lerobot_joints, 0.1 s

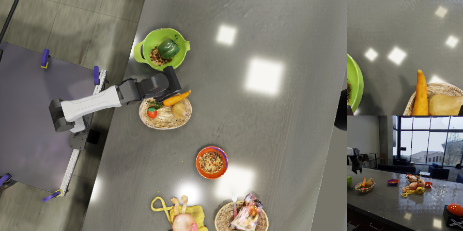R joints 31 94 91 -46 -2 -3, 352 219 169, 54 38 -75, 57 -82 0, 37. Camera 428 7 1439, -2 9 -100, 98 22 0
{"j1.pos": 31.1, "j2.pos": 94.1, "j3.pos": 91.3, "j4.pos": -45.9, "j5.pos": -2.5, "j6.pos": -2.8, "grip.pos": 50}

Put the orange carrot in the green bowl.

{"j1.pos": 27.1, "j2.pos": 91.5, "j3.pos": 86.0, "j4.pos": -42.3, "j5.pos": -4.7, "j6.pos": -4.9, "grip.pos": 51}
